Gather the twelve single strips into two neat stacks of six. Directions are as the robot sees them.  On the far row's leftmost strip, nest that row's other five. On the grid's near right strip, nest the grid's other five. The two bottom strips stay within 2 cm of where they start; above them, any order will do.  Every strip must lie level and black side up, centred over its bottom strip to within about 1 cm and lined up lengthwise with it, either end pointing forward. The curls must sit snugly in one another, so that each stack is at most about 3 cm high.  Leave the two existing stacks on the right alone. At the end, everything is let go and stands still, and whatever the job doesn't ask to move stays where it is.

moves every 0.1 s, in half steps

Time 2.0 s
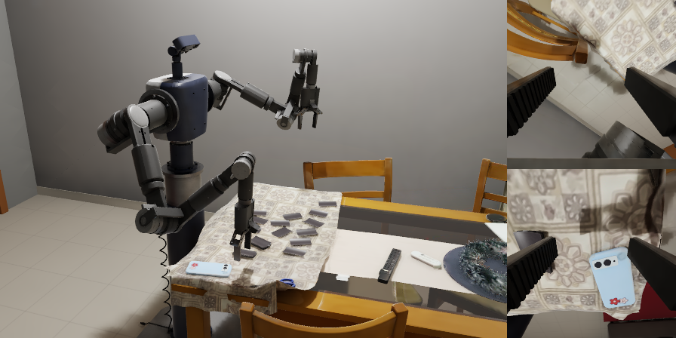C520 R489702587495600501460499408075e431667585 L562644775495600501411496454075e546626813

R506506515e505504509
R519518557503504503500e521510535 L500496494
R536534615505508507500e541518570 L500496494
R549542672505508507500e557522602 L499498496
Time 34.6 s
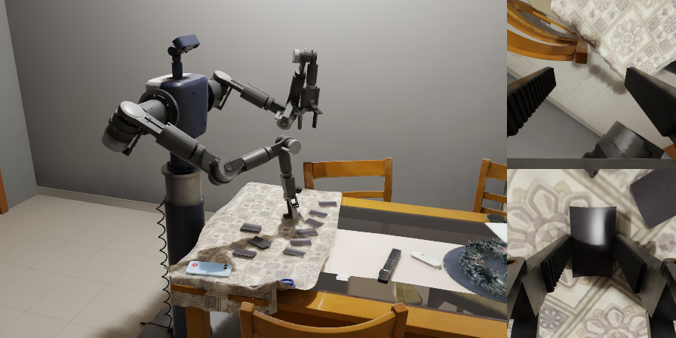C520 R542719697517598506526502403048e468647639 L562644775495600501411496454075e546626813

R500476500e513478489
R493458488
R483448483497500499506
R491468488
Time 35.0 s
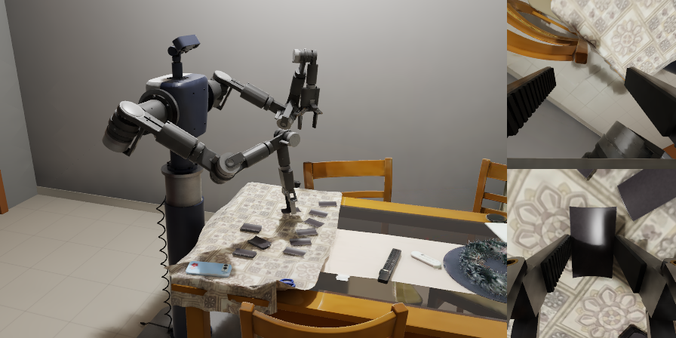C520 R539711695517598505526501403048e469644635 L562644775495600501411496454075e546626813

R499490496
hold
hold
hold
R499500498502502499500e499502496
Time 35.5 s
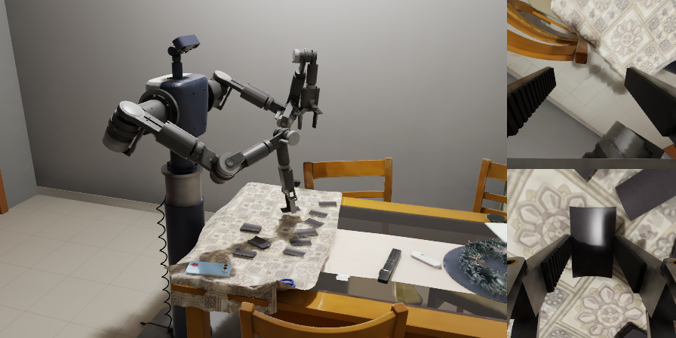C520 R539710695517598505525501403048e469644634 L562644775495600501411496454075e546626813

R492498495502506499500e498504488
R482494485500512500500e496506478
R471492481502518499500e493510469
R460492474502524499500e488512457
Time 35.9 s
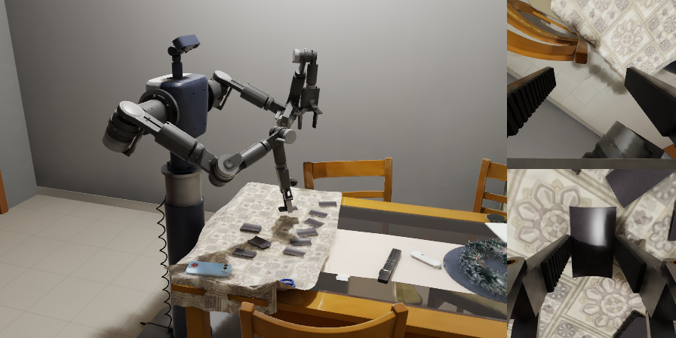C520 R536708692518598505517502401048e469645630 L562644775495600501411496454075e546626813

R450496468500526500500e486514452
R438496465499526498500e484514446
R428500461499528498500e480516441
R420502457500526500500e478514440
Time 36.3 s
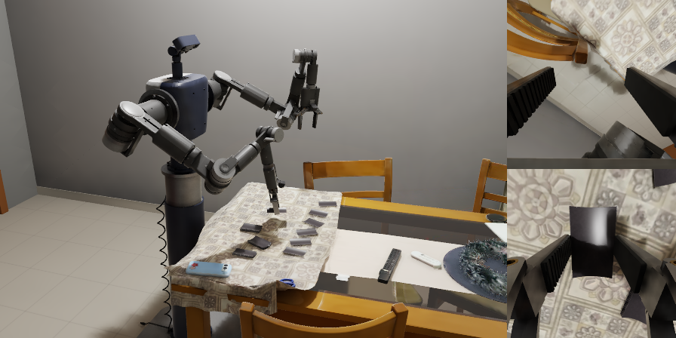C520 R521707685519598501492502400048e465648619 L562644775495600501411496454075e546626813

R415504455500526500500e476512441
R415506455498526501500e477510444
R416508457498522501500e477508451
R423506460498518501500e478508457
